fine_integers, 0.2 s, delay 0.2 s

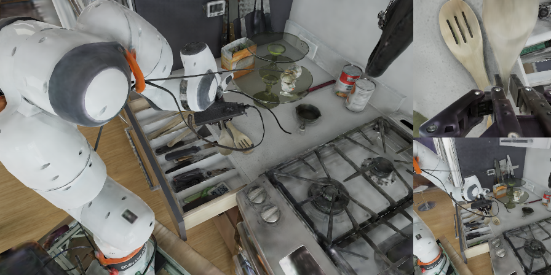R 486 24 56, 25 -14 -96, -64 72 -27, 13. Camera -89 -359 779, 52 41 -75, 62 -78 0
48619,2401,5632,-10635,27436,-3352,1277

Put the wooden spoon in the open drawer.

48985,6760,5499,-12117,26943,-3396,8
